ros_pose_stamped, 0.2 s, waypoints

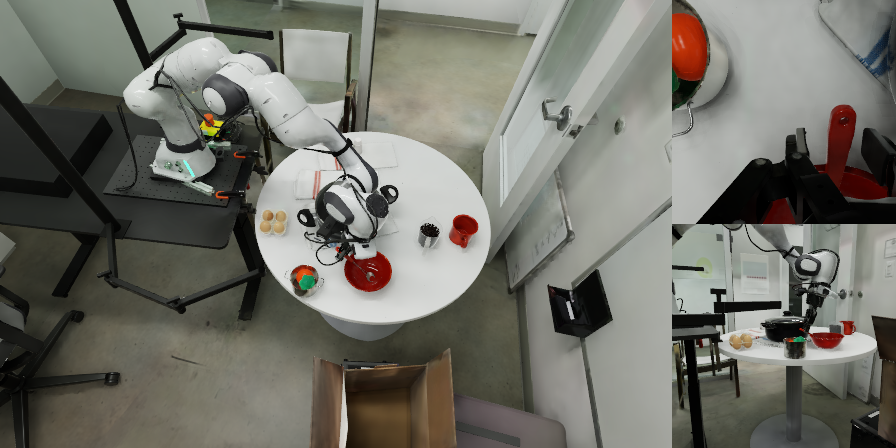R 572 -285 82, -27 12 -95, 42 91 -1, 40. Camera 607 -929 1171, -5 57 -82, 99 10 1
pose: {position: {x: 0.5717, y: -0.2852, z: 0.0815}, orientation: {x: -0.212, y: -0.965, z: -0.030, w: 0.149}}
gripper: {position: 0.0401}

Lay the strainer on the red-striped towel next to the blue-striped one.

pose: {position: {x: 0.5710, y: -0.2832, z: 0.0766}, orientation: {x: -0.214, y: -0.966, z: -0.030, w: 0.139}}
gripper: {position: 0.0399}
